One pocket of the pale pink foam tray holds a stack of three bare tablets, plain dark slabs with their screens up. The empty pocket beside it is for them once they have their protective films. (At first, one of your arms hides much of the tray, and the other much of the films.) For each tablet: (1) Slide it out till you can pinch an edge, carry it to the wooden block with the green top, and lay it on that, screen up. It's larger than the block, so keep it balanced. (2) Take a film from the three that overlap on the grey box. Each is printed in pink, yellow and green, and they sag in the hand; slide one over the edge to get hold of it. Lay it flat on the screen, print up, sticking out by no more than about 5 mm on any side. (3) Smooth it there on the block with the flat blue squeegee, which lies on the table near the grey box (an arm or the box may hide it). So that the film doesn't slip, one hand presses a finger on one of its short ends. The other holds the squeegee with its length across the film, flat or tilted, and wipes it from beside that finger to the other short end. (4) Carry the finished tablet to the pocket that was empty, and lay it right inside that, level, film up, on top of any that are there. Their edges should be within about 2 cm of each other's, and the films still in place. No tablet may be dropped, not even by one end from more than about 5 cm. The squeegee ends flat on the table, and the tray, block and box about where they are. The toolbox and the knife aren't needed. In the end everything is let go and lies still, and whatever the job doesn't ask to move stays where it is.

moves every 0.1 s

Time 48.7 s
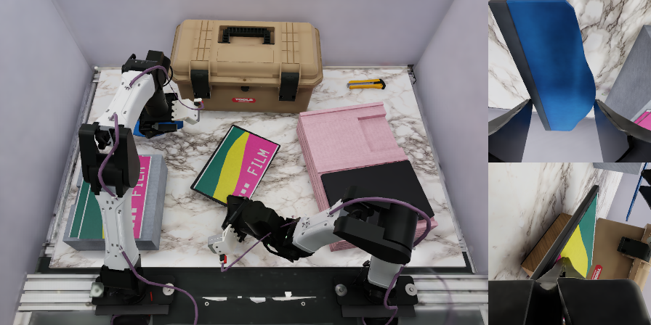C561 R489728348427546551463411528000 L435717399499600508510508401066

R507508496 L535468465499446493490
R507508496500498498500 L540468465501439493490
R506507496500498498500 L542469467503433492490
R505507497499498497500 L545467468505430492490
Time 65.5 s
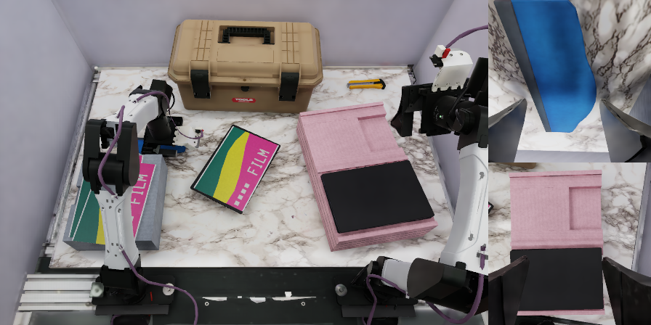C561 R594660368488564576599500515085 L433740397502600505492505400079

R499502499 L498501502
R499502499 L498501502
L498501502
L498485502
L498469502
L503453501503500502500
L507438506507501504500
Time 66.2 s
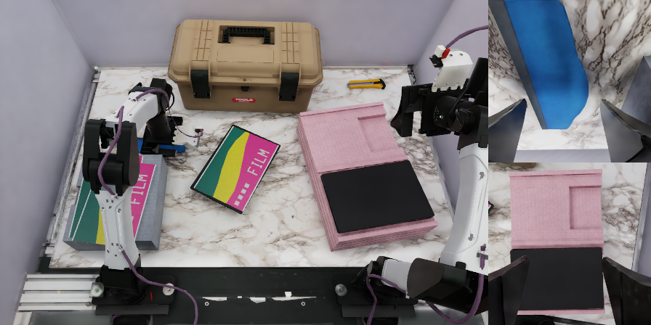C561 R594661367488565575599501515085 L433738395502600501492501400079

L520429503512504505496
L532422500517507507500
L541418496523509508492
L544420493526509508495
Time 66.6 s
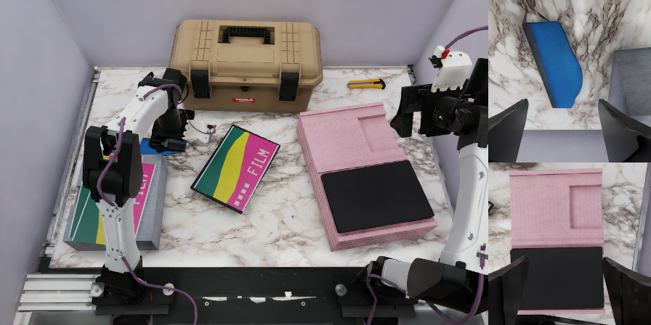C561 R594661367488565575599501515085 L446722392501600508482508402074

L539428486526508508492
L535434485527506507495
L532439483528505505492
L531440483530505503495
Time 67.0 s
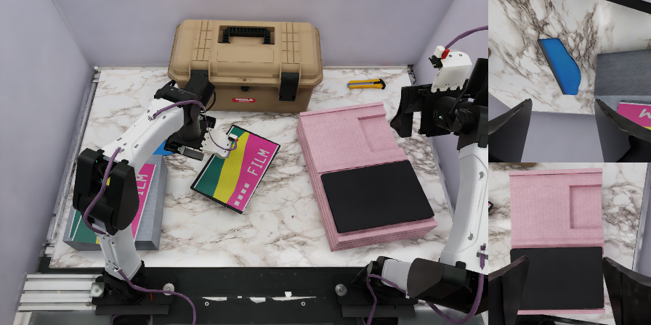C561 R594661367488565575599501515085 L460708381499598522470520407066

L531447482532505500494
L531453481533504497500
L530465479533504494495
L530473479534503491500
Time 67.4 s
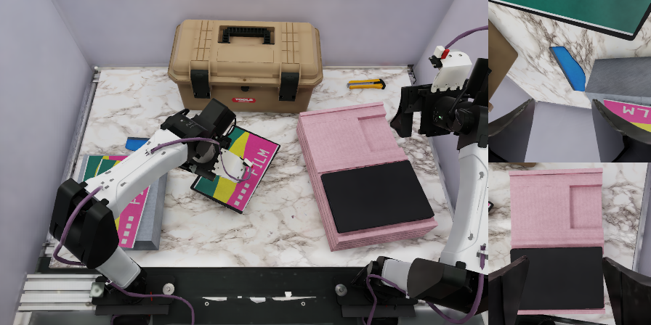C561 R594661367488565575599501515085 L470702367503592538459536416060

L529485477535503487500
L528492476536503483500
L524500474536502478500
L522504473535502474500
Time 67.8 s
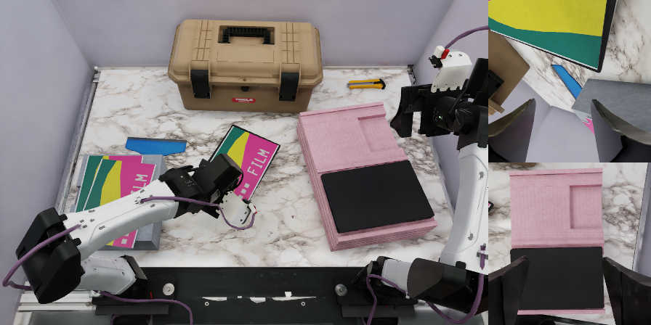C561 R594661367488565575599501515085 L476709353512585551452550428059

L518506478534500470500
L516506482532499468500
L514502494529497468500
L513498501527496468500
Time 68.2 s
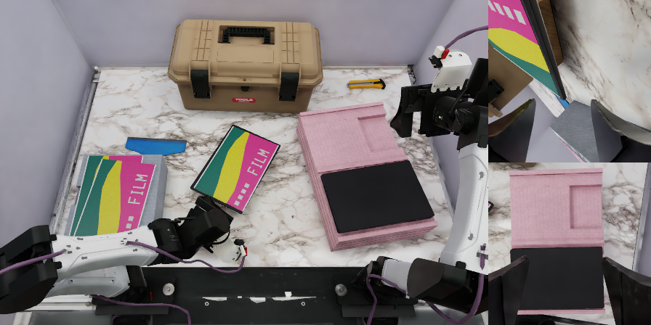C561 R594661367488565575599501515085 L476726338530572563453568444059

L515492511525494470500
L517489517524493471500
L519485521523493473500
L519482521522493475500
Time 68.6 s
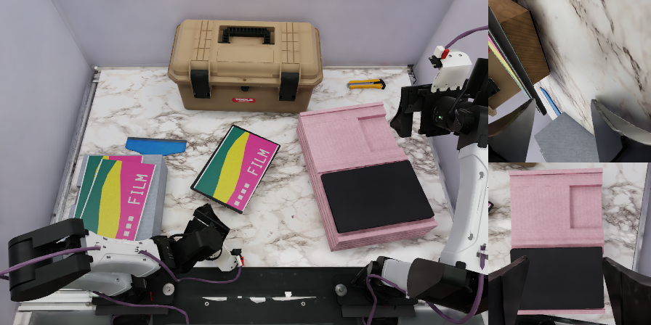C561 R594661367488565575599501515085 L476735338536561570461578452059

L518474520521494476500
L516475515517495478500
L512476511513496481500
L509478509511497484500
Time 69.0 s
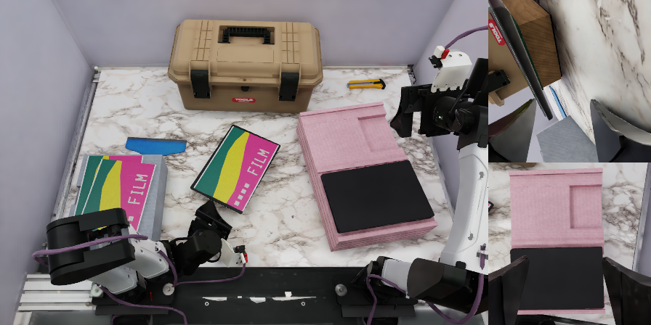C561 R594661367488565575599501515085 L478735341540550577470586460058

L507478507509497486500
L506479506507498488500
L505479505506498489500
L505479505506497490500
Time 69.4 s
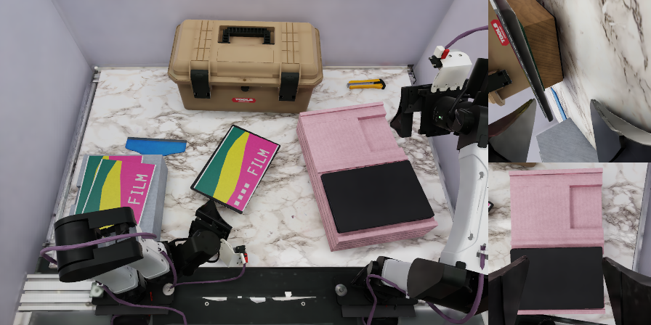C561 R594661367488565575599501515085 L479735341541548578472588461058

L505480506506497490500
L505481506506497491500
L504484505505497492500
L502488504504498495500
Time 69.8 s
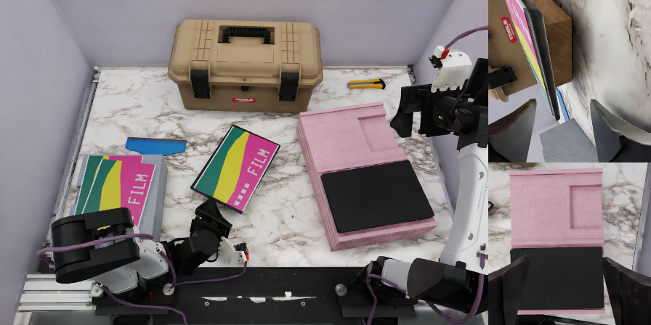C561 R594661367488565575599501515085 L480732342543543579477590463058

L501492503503498497500
L500497501
hold
L500502500
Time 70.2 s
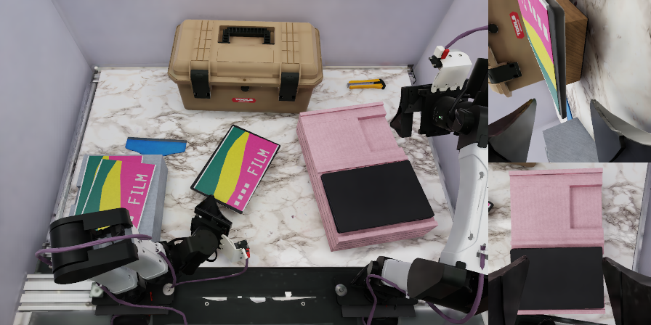C561 R594661367488565575599501515085 L480729343543538581482592466058

L499503499
L499503500
L499504500
L499503499
L500503499
L500502499
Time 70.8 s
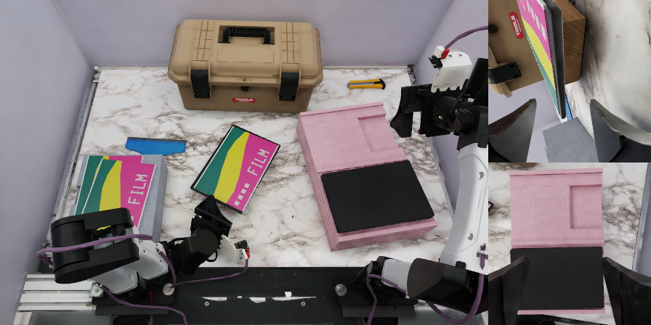C561 R594661367488565575599501515085 L480729343543539581481592466058

hold
hold
L501501501
L502501503
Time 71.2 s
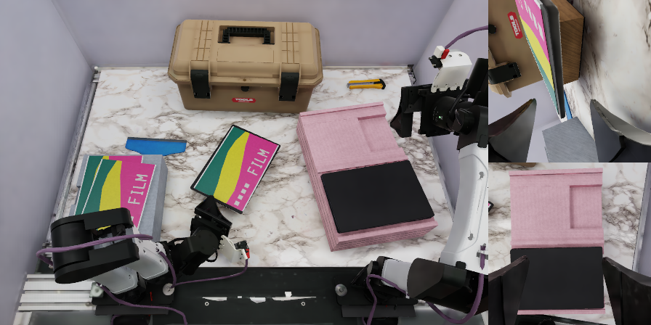C561 R594661367488565575599501515085 L480730343543540581480592466058

L505501507501501499500
L508501510
L512498517503501496500
L517493521505501493500
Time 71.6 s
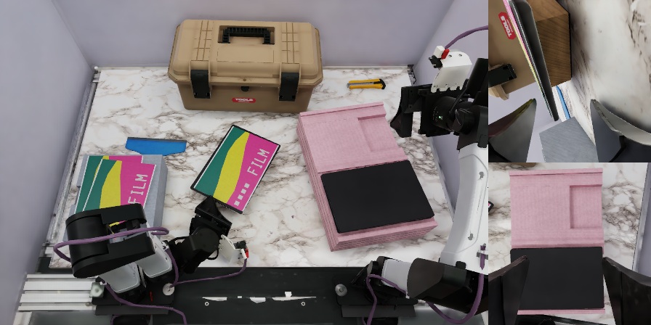C561 R594661367488565575599501515085 L479734344540543581475590465058

L522488524506502491495
L526485526507502490495
L524483523506502489495
L521484519506502490500
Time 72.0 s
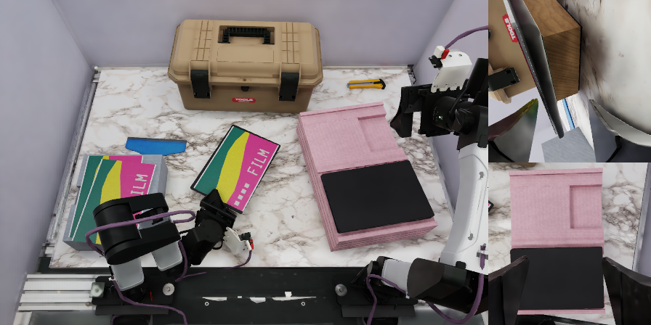C561 R594661367488565575599501515085 L482734350541539582478592467053

L516486512504502492460
L513488508504502493460
L512488506503502494460
L508498503500502497481
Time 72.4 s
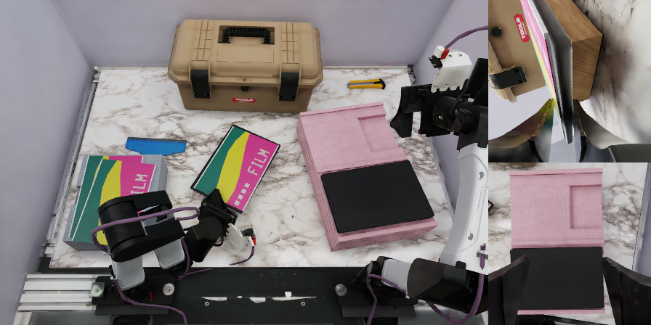C561 R594661367488565575599501515085 L484731352542534584481594471020

L508497503500502497481
L508497503500502497481
L508484503504502495490
L508471504508502493490
L508458504512502492490
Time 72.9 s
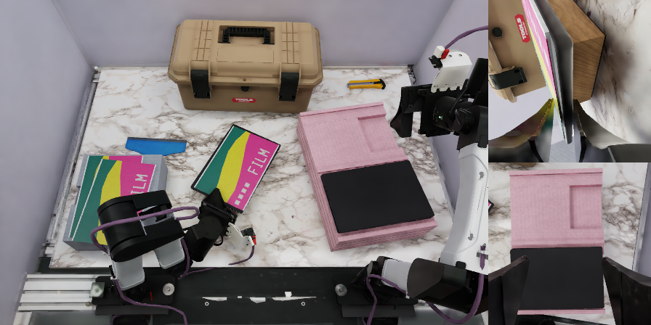C561 R594661367488565575599501515085 L484730352543533584483594472018

L508446504516502490490
L506442504517502490483
L504445502517501491486
L501459500513500494489
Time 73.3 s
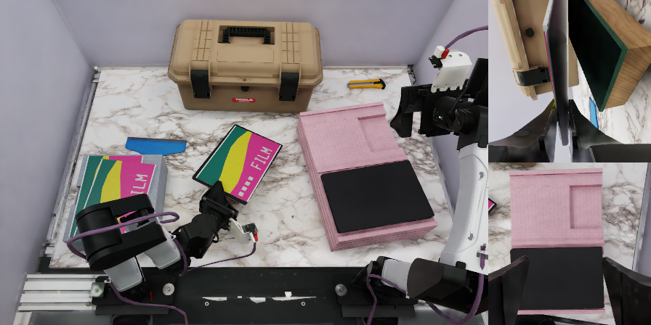C561 R594661367488565575599501515085 L486719353547522586487598482011

L500464500512499493490
L499465501511499491490
L498466501510498490490
L498466501509498489490
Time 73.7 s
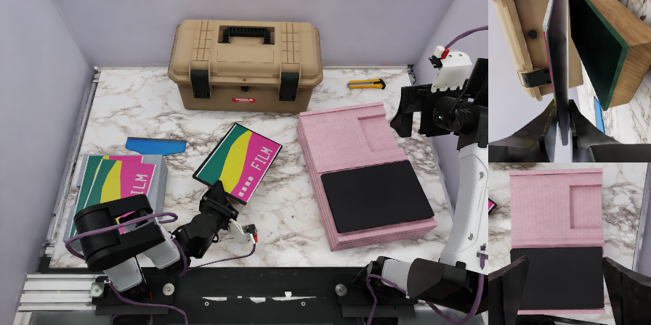C561 R594661367488565575599501515085 L486719353547522585483597484011

L499467500509498488490
L499467501509498488490
L499467501509498488490
L498468501509498488490
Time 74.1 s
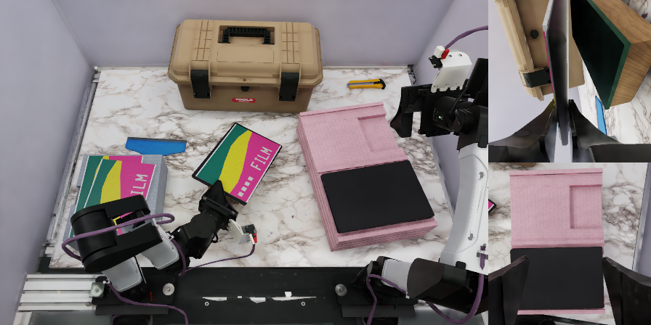C561 R594661367488565575599501515085 L486718353547522585483597485011

L499469502508498488490
L500474502507497488490
L500479502506498490490
L501485502504498492490
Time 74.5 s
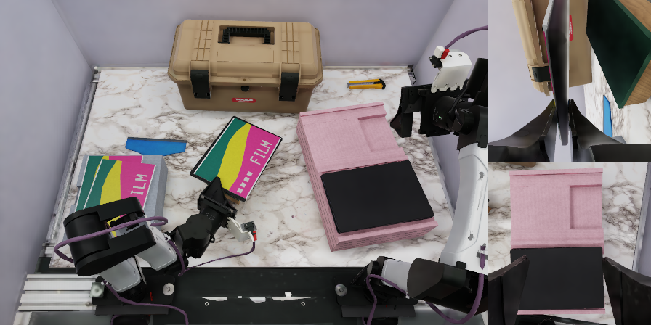C561 R594661367488565575599501515085 L486713353547514587489599490011

L501489502503499494490
L502494501502500496490
L503497500
L503499500
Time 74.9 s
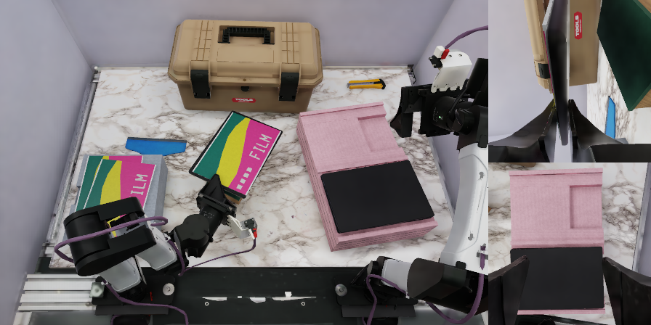C561 R594661367488565575599501515085 L486710354546509588495600493011

L503503500
L502505500
L502505500
L502503500
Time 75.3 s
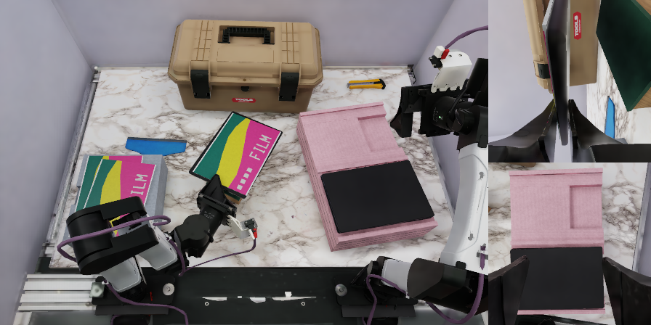C561 R594661367488565575599501515085 L486710354546509588494600492011

L502501500
L502501500
hold
hold
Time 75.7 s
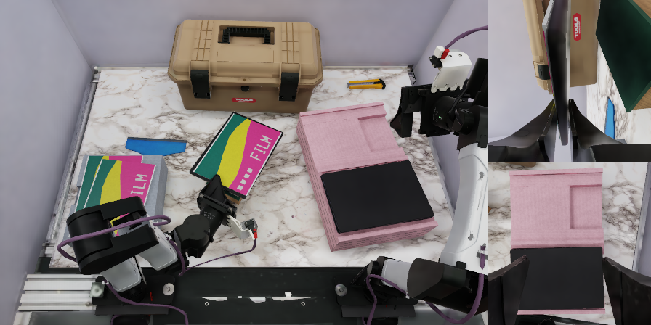C561 R594661367488565575599501515085 L486710354547509588494600492011

hold
hold
hold
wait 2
L501495501
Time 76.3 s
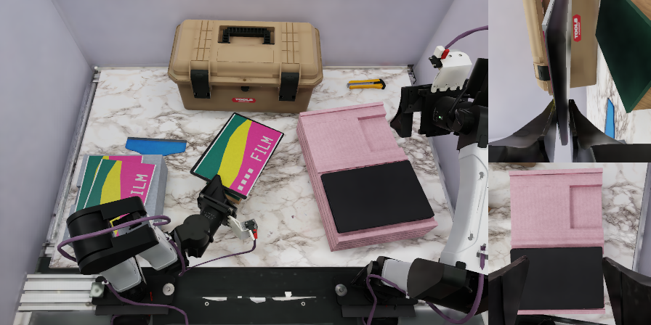C561 R594661367488565575599501515085 L486710354547510588494600492011

L501489502501500499490
L504474505503500498490
L507458507506501495490
L520454512507506494490
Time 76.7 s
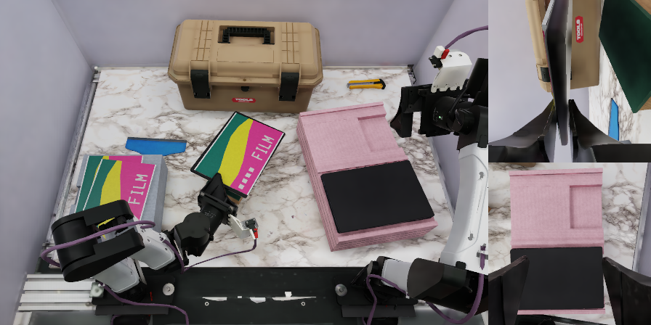C561 R594661367488565575599501515085 L487706354549509587494600493011

L530457515506511495490
L545474517504518498490
L556489516502524501490
L565495515501529501490
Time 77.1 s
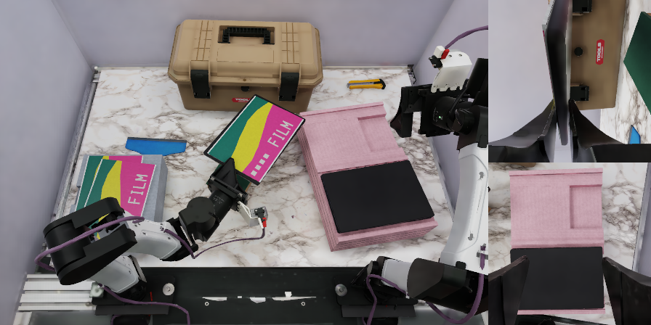C561 R594661367488565575599501515085 L498699360559504581497600497011

L570497515501532500490
L570492516502532498490
L569485518503531496490
L567480521504529495490
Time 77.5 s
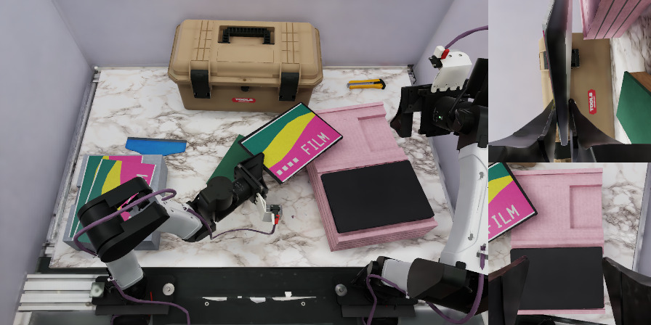C561 R594661367488565575599501515085 L517703366579509561493600494011

L564478523504528494490
L560478527505526494490
L558480529504525495490
L556481531504524495490
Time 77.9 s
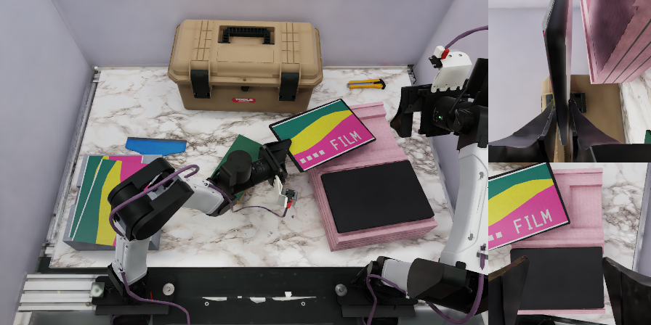C561 R594661367488565575599501515085 L534703376590506543495600496011

L555481532504523496490
L552482530503523497490
L549484529503522498490
L538492520502518501490
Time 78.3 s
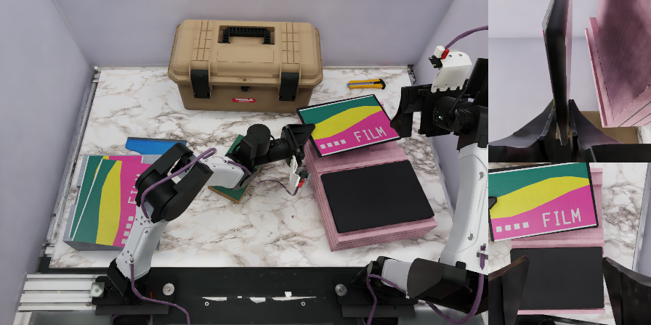C561 R594661367488565575599501515085 L550702387597504525496600497011

L527501514501514503490
L514508505500509506490
L507512501500506507490
L502506501501504505490
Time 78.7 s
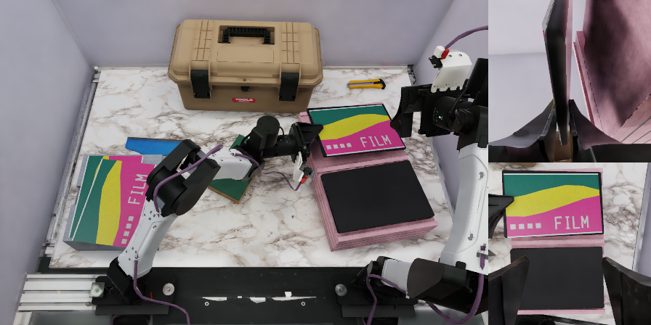C561 R594661367488565575599501515085 L555709389598511517489599496011

L501497502502503503490
L501489503502502500490
L501489503
L500489503
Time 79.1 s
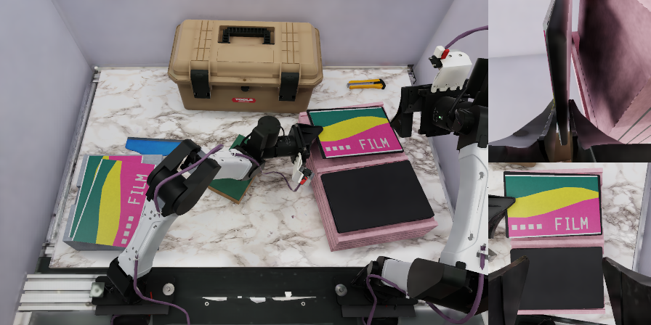C561 R594661367488565575599501515085 L555709389598513516487599497011

L500489502
L501489502
L500489502
L500490501
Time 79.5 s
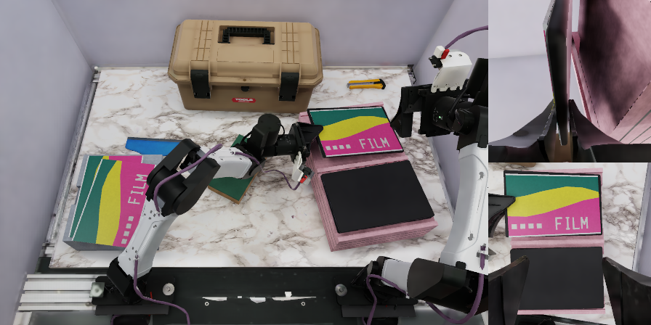C561 R594661367488565575599501515085 L555709390598514515487599496011

L500491500
L500492500
L500492500
L501492499
L500492500
L501492500
L501493499
L501493500
L500493500
L500493500
L500493500
L500493500
L500493500
L500494500
L500494500
L500494500
